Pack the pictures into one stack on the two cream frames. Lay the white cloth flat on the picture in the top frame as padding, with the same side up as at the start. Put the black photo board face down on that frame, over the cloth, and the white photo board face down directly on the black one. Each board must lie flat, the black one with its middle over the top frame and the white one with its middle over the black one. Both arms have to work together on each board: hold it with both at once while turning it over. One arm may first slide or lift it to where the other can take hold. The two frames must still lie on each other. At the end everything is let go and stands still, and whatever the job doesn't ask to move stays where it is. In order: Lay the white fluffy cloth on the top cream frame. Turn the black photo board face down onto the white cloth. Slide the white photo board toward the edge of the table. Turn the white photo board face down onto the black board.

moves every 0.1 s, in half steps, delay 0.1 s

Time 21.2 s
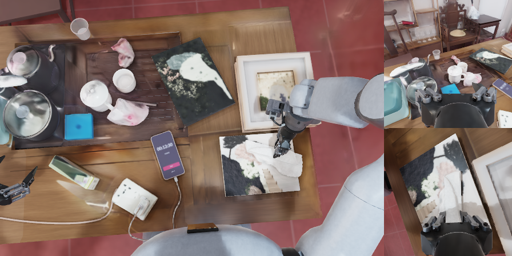C578 R572776288491593465523536590028e590622285 L394711275525557578595501469090e409683135

R499502502500500500473
R499502502500500500475
R501500503500500500475
R501500503500500500476
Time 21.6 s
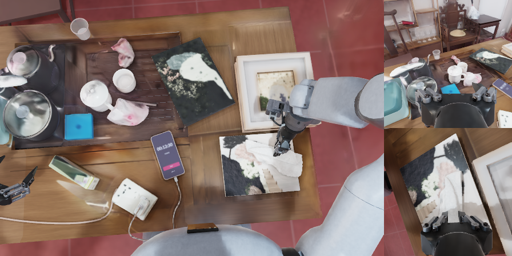C578 R572776289491593465523536590025e590621285 L394711275525557578595501469090e409683135

hold
hold
R500500500
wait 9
R500492500
R501486503
R502478505
R502474505
R503472508
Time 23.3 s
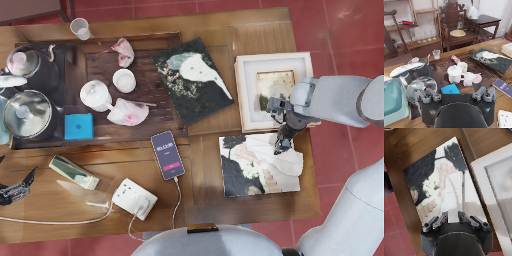C578 R572773290491593465523536590025e590620284 L394711275525557578595501469090e409683135

R504474511
R505484509
R504492506
hold
